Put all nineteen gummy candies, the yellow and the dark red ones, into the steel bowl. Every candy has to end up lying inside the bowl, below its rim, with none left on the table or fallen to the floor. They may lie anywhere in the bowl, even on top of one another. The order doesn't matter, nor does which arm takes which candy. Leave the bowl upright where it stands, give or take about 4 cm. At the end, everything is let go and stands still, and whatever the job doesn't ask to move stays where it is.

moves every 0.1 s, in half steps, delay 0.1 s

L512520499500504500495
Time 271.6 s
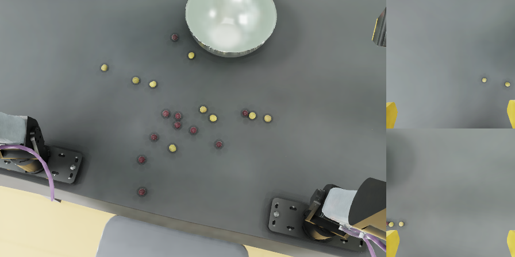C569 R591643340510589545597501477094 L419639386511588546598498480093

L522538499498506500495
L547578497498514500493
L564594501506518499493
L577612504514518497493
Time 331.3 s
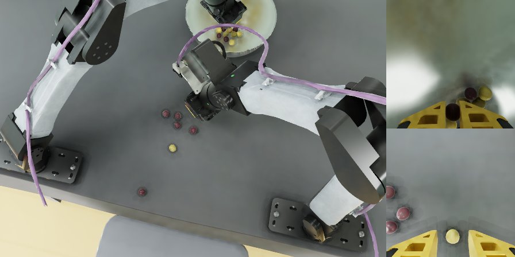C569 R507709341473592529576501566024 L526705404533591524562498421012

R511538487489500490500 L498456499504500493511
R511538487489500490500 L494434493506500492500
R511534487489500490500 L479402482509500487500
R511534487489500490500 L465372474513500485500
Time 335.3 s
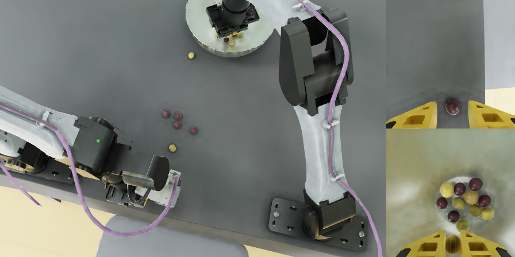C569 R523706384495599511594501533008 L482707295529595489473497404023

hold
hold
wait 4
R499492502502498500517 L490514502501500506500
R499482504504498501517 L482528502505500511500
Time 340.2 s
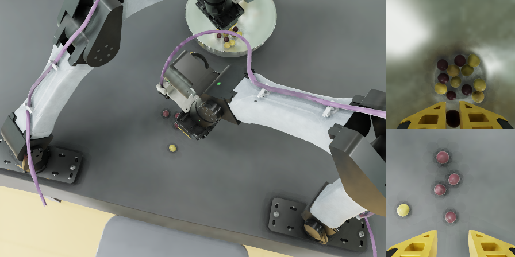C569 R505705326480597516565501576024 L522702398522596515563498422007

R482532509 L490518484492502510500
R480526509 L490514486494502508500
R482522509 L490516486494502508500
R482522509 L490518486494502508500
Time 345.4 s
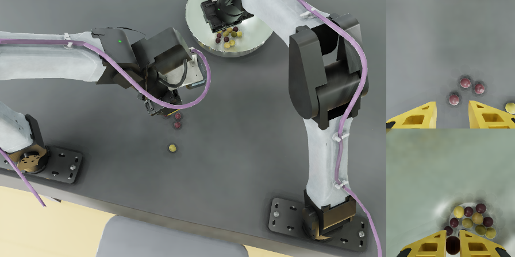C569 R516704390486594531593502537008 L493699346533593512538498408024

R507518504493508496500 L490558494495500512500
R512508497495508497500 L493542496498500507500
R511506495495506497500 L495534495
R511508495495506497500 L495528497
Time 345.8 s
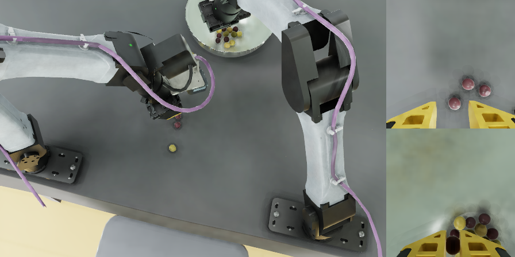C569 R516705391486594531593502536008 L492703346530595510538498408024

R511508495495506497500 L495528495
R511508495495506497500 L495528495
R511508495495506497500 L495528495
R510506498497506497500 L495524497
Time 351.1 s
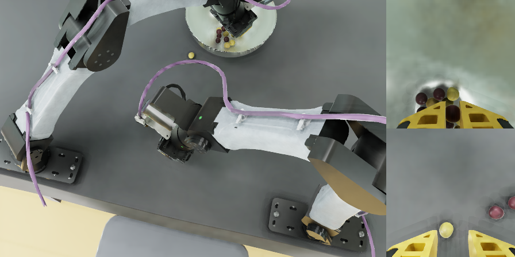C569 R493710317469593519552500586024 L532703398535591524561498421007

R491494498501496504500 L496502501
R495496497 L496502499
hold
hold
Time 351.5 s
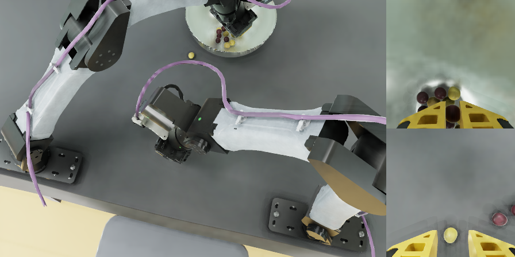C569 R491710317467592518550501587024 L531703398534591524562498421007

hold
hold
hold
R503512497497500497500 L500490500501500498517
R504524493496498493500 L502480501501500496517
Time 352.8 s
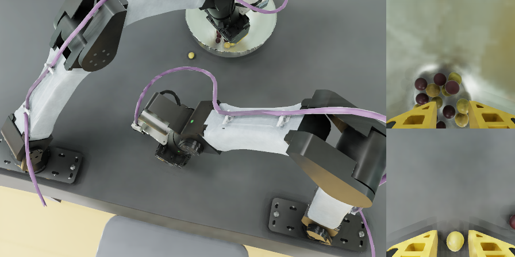C569 R492716316472595514549501587022 L527701395534591524562498421023

R515530494495500489493 L469348526536494452500
R517528492495500489493 L464358521537494450500
R521518493496502493493 L455374517537494450500
R524506496499502496494 L452380516541494449500
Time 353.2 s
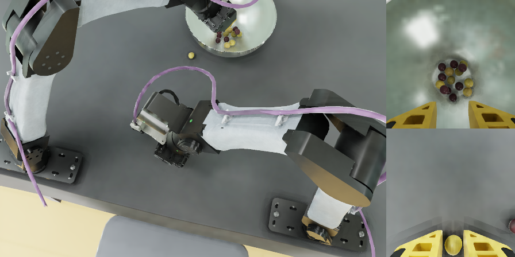C569 R492716316472595515549501587012 L517686394546581536564497424023

R533478510503508503495 L448388513543492448500
R543448524506514509495 L445394510545492448500
R562416551510524514495 L444404508547494447500
R578400575510534516495 L442412508547494447500
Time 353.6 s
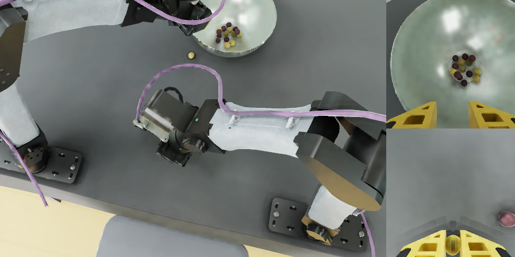C569 R493709320466592520553501585008 L504680391556568548567496426023

R603408590506542509495 L445426503547494449500
R611418592502546501506 L448434498546494452500
R609424599497546497500 L459448492543498456500
R602422607497548495500 L465458490542500461500
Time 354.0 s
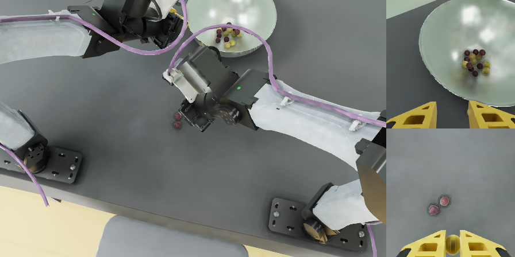C569 R506694337466588533572502569008 L492682387561554557570496429023

R599436616490546492500 L480468484536504464500
R595458619482544486500 L490476478534506469500
R585506621470538481500 L508480473530510472500
R578542615461534477500 L521484470527514475500
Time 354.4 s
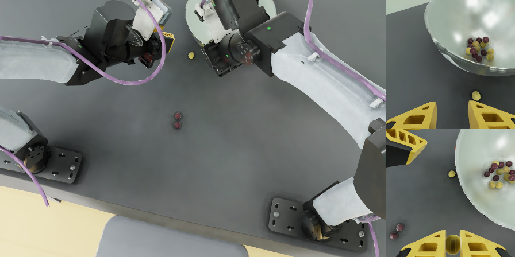C569 R517680362475588542587502549008 L486690382565547561570496429023

R565576597455526478500 L536496471522518480500
R558594585454522479500 L540512472516518488500
R549608558454516480500 L541514484512516491500
R541616539454512480500 L542512494511512493500
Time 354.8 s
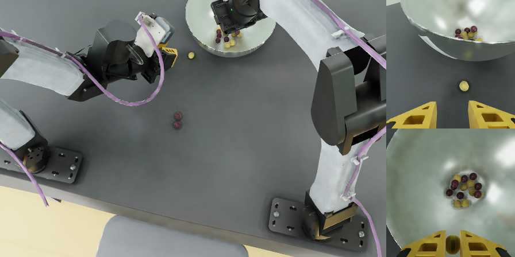C569 R523691382487595529593501537008 L490698377569546556565495424023

R532602513461508483500 L539512507509510496500
R526584498466506486500 L541508517509508496500
R527558483472504488500 L544490526510506491500
R526538481479504491500 L546478528514506488500
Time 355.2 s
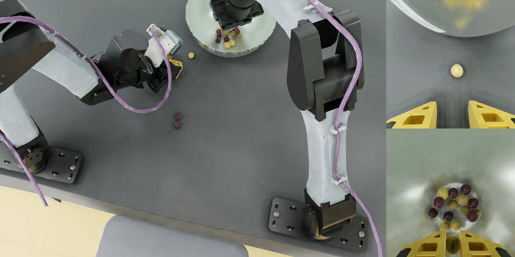C569 R523702387492598518594501535008 L493708377566553553564496423023

R528528479484504492500 L536466522515506486500
R526524479484504494500 L529462516515506486500
R526524481484504494500 L526458512515506486500
R526524481484504494500 L523458511515506486500
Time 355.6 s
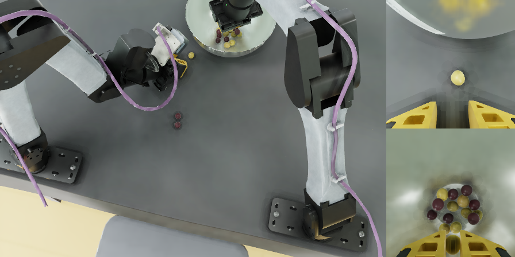C569 R523703386492598517594501535008 L495709378567553553564496423023

R526524481484504494500 L523458511514506488500
R522524482486504493500 L523458511514506488500
R513516486491502496500 L521462509514506488500
R504506491 L518468506510504489500
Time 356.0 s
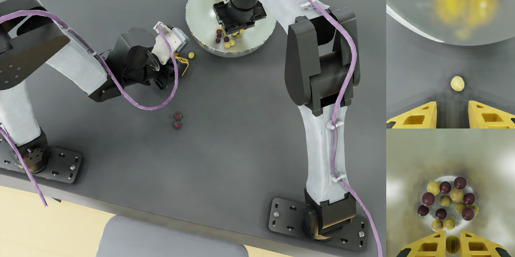C569 R527705384495599511594501533008 L496706379568550554563497423023

L511476503506504492500
L506486501503502495500
L504490499
L502494500
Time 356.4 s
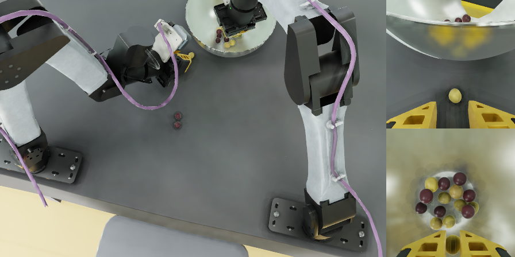C569 R527706384495599511594501533008 L497704380570546554562497422023

L500496500
L500496500
L500496500
L500496500
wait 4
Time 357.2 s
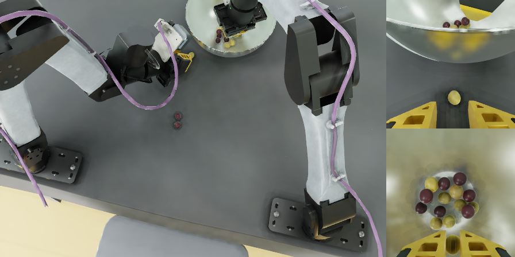C569 R527706384495599511594501533008 L497704380571546554562497421023

hold
hold
hold
hold
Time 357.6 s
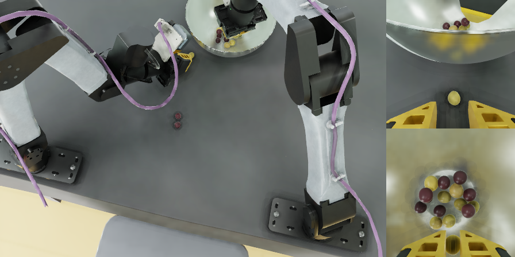C569 R527706384495599510594501533008 L498703380571545554562497421023

R500496502
R499488504502500501517 L507512502499500502500
R499480504504500501517 L516522504497502505500
R498478507506500501511 L521530509497502505500
R498480507 L520546514494500508500
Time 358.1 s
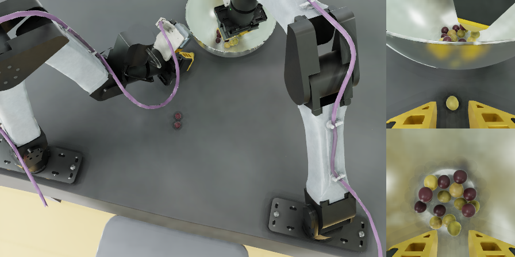C569 R527706384495599510594501533024 L500702381572544554561497421023

R499480506 L511560510491500513500
R499480506 L508558508492500510500
R499480506 L503552505492500510500
R499480506 L498554500492500510500
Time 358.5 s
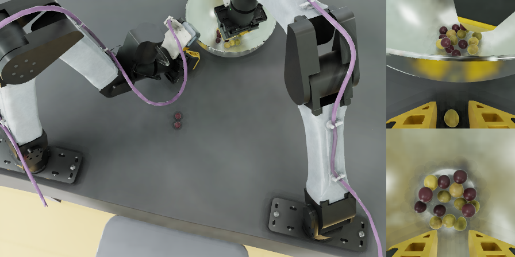C569 R527706384495599510594501533024 L503707383571546553561497421023

R500466508509502504500 L496546499494500510495
R503454512513504503500 L496540499494500508495
R504432509520508505500 L496532499496500507493
R506420507524510506500 L496528499495500505493
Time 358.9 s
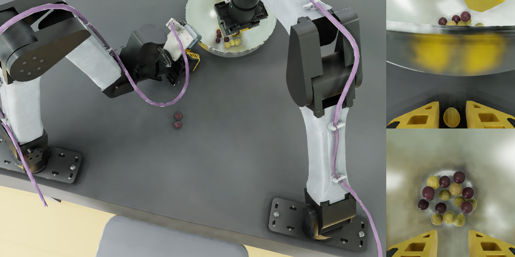C569 R527701384494599514595501533024 L503708383570548553561497421017

R507414496529514507500 L491516496497500505493
R506412492533516508500 L484506494499498502494
R496420476535518508500 L471478491500498500495
R488426468535518510500 L456450490503496497495
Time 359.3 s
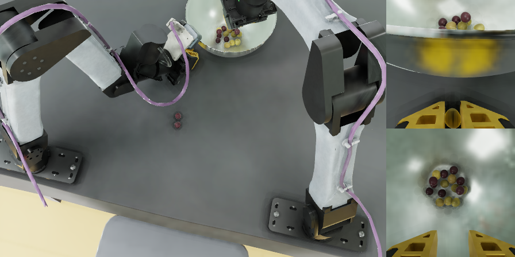C569 R529688380492596527596501526024 L502708382570548553561497421007

R470440454536514512500 L436426489503492497495
R458446447536512514500 L420424491502488500495
R450462440535508516500 L413442499496486507495
R446470439535508518500 L414460503489484513506
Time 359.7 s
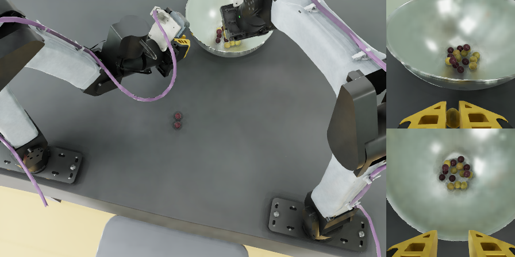C569 R524680367489591540597502524024 L495688382572537559564497423006

R439486437532504521500 L439478513483488523500
R433496436530504521500 L462486522476490529500
R423510439526500522500 L500490533469496534500
R418518442522498523500 L522492538466500539500
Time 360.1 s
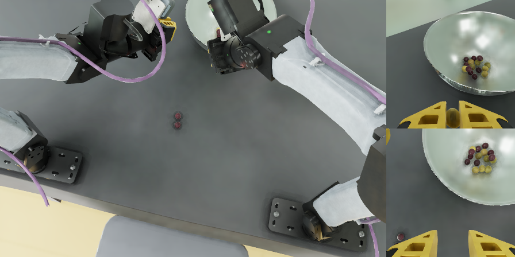C569 R515682350481586548596506528024 L491678387567542561569497427006

R413528449517498520500 L546520536460504547500
R410534454515498519500 L557560531452508555500
R410540462512498516500 L567600521447510562500
R414546468510498514500 L573614511445514563500
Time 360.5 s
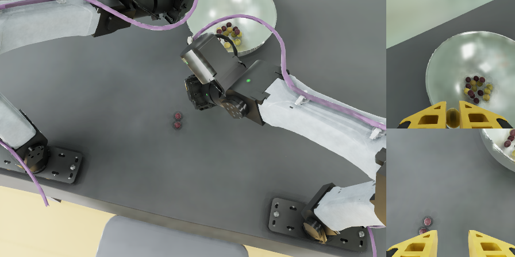C569 R503689338472583549593510536024 L505672399560559554568498427006

R423556480506500507500 L573622503449514560500
R430568484500500502500 L564628501452514557500
R448572490499502496500 L542636496458510554500
R462570495499504494500 L527638493461508551500
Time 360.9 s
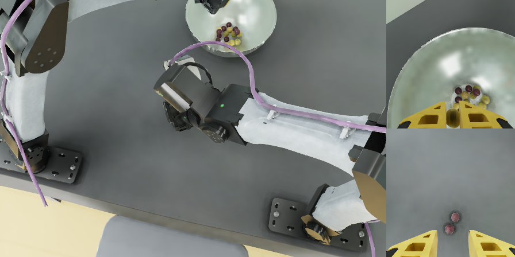C569 R493697332470583546591511539024 L524684406550577539564498423006

R480568501498506492500 L505624486465506544500
R491570504497506488500 L490606486472504536500
R497562505497504488500 L476582479477504530500
R497554505498504490500 L474566478481504523500
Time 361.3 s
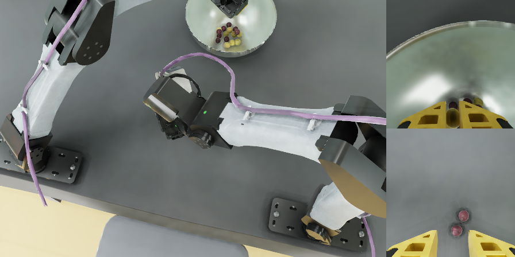C569 R492705330475586544592508538024 L529696407541586531563498422006

R495538505501502494500 L474554480484504520500
R495528505 L474550480486504518500
R495524505 L477548481488504517500
R495524505 L477548483487502515500
